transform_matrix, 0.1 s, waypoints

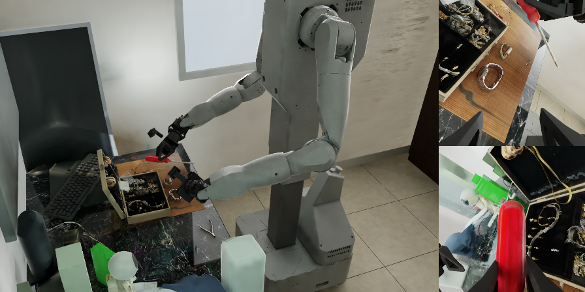R 623 -29 171, 67 69 -26, 28 -57 -77, 24. L 564 173 168, 4 -86 -51, -78 -35 52, 54. Base. Camera 902 1522 1304, -28 -78 -56, -94 34 0
right matrix: 0.681 0.284 0.675 0.623 -0.449 -0.566 0.692 -0.029 0.578 -0.774 -0.258 0.171; gripper: 0.024
left matrix: 0.627 -0.778 0.043 0.564 -0.378 -0.351 -0.857 0.173 0.681 0.521 -0.514 0.168; gripper: 0.054
base: 0.000 0.000 0.000

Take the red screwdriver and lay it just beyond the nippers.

right matrix: 0.675 0.408 0.614 0.600 -0.460 -0.418 0.784 0.018 0.577 -0.812 -0.095 0.175; gripper: 0.000
left matrix: 0.732 -0.669 0.128 0.580 -0.187 -0.377 -0.907 0.158 0.655 0.640 -0.401 0.189; gripper: 0.055
base: 0.000 0.000 -0.001
